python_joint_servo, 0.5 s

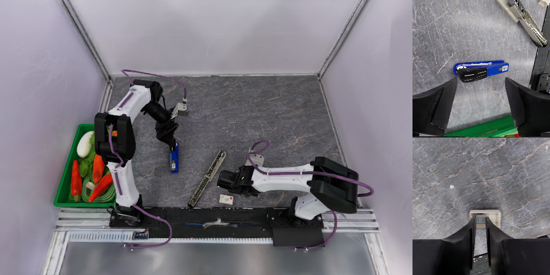R joints 70 86 41 -46 35 89, 134 -126 28, 53 -20 -83, -33 -94 2, 14. L joints -9 116 94 -81 39 74, 311 174 113, -26 -59 -77, -93 -8 37, 80. Camera -161 14 954, 48 2 -87, 1 -100 -2
right.servo_j([1.216, 1.506, 0.712, -0.800, 0.611, 1.561])
right.gripper.move(0.014)
left.servo_j([-0.151, 2.016, 1.642, -1.416, 0.683, 1.288])
left.gripper.move(0.080)

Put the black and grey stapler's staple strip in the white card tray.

right.servo_j([1.219, 1.518, 0.717, -0.800, 0.611, 1.566])
right.gripper.move(0.027)
left.servo_j([-0.151, 2.016, 1.642, -1.416, 0.680, 1.288])
left.gripper.move(0.081)
